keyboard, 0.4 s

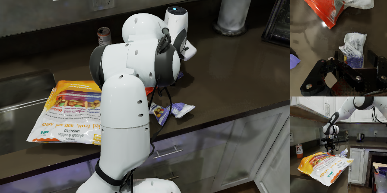R 109 1033 981, 0 100 0, -5 0 100, 71. Camera 1047, 0 76 65, 100 0 0

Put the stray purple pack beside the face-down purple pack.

> w1 x40
